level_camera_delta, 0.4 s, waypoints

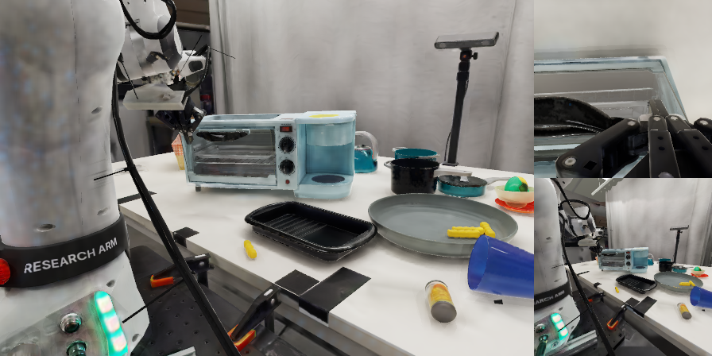R -203 121 854, 8 88 47, -96 -5 27, 0. Camera 286, -1 26 96, 100 4 0

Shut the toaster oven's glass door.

R507493527498499498501
